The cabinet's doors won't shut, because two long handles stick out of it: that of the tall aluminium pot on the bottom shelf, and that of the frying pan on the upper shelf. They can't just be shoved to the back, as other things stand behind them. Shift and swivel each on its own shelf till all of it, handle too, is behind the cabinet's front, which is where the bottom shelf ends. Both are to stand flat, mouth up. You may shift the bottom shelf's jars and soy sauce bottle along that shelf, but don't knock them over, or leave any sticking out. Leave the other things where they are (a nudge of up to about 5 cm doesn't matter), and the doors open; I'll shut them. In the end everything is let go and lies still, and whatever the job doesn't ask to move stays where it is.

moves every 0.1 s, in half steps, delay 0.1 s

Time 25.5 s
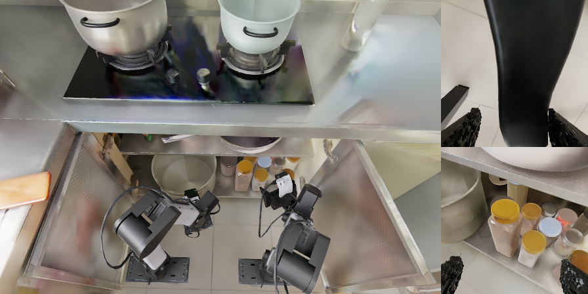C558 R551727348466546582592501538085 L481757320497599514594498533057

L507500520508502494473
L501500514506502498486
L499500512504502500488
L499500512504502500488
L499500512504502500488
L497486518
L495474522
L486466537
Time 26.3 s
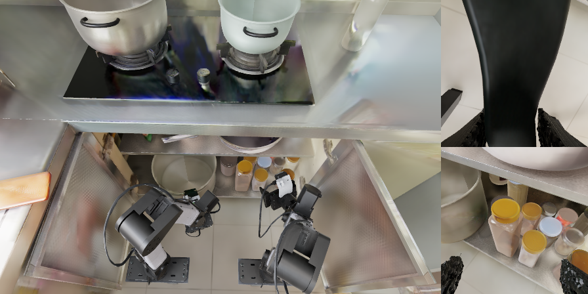C558 R551727347466546582592501538085 L482757321499599515594496532043

L477460551506504500490
L466462568508506500490
L458464582510508501490
L453466592512510501490
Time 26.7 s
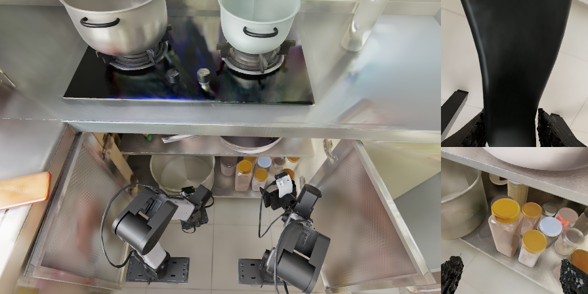C558 R551727347466546582592501538085 L476756325500599511596496529043

L451470596512512501490
L451472602514514501490
L449474603514516499490
L446472605516518499490
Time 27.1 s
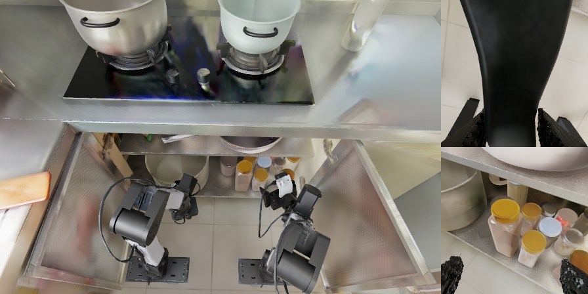C558 R551727348466546582592501538085 L466756333501600510597497525043

L444472607516520499490
L440470609516524499490
L438470613518526497490
L447468603518524497490
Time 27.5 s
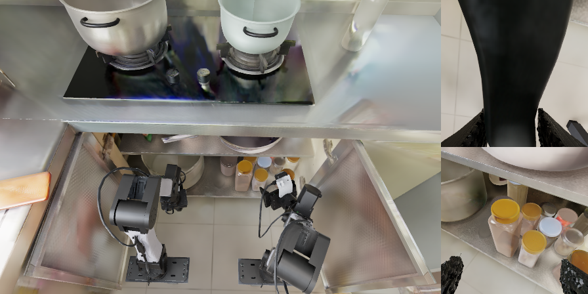C558 R551727348466546582592501538085 L455756342502600508598497518043

L457468594518524497490
L480468575518518497490
L497470564518514497490
L511480549518510495514
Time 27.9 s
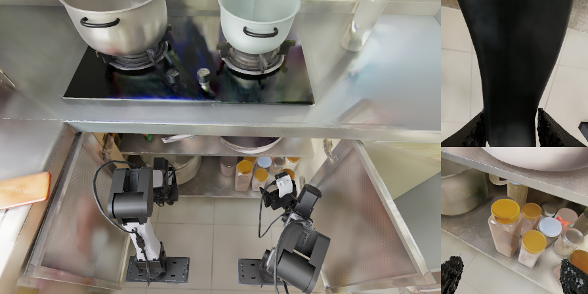C558 R551727348466546582592501538085 L449757347502600508599497513043

L518488541518508495512
L531492526518504493509
L542498498513496489500
L568496494509484480500
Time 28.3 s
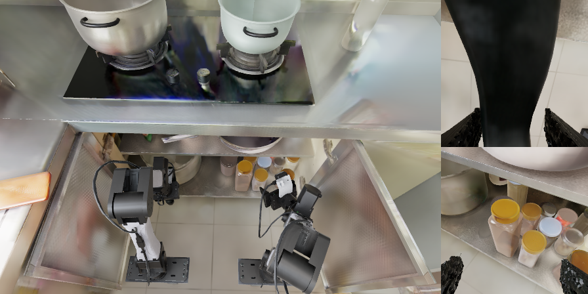C558 R551727348466546582592501538085 L450757349502599514599496511054

L592486507509474472500
L618474534514462463500
L636470547516452455500
L641468561521444451500
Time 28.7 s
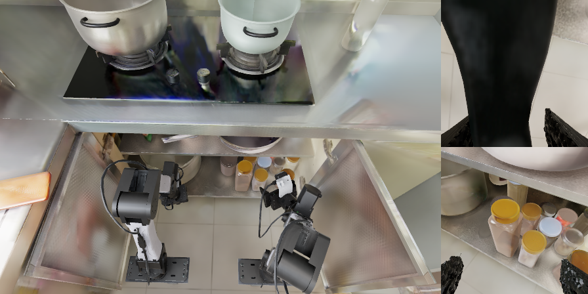C558 R551727348466546582592501538085 L460759347507599515597490522055

L640470571525438447500
L636472585527436447500
L631474595529436447500
L625474605533436450500
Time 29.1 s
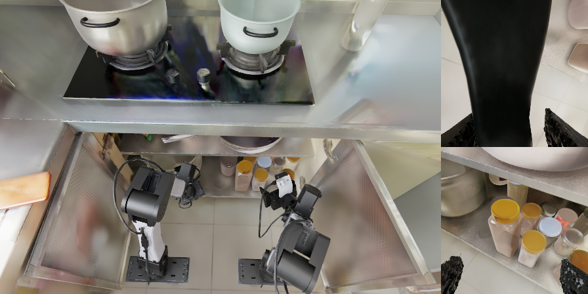C558 R551727348466546582592501538085 L479758353519594528583469547055

L622468619537436452500
L617458638542434454500
L612450652548434456500
L600444657552436459500
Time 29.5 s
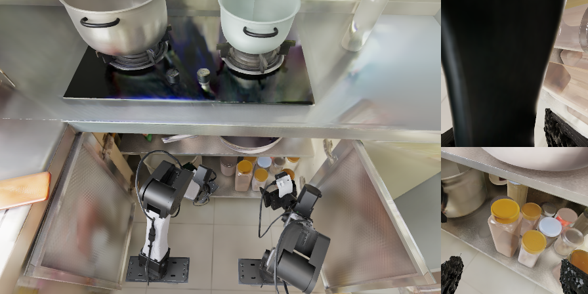C558 R551727348466546582592501538085 L492761360524589539565455562055

L586442655554438463500
L563440633548448468500
L548440613543456474500
L530442584535468480500
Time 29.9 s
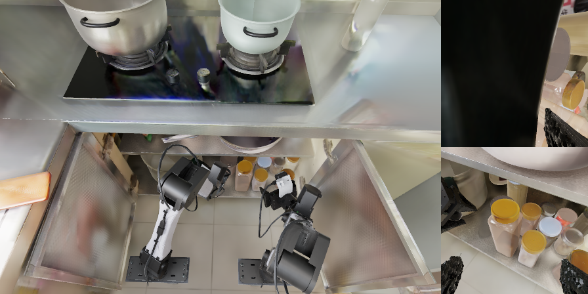C558 R551727348466546582592501538085 L503762374521579557544440567055

L523444567529478485500
L519446555527486487500
L519446551525488489500
L519448551524490491500
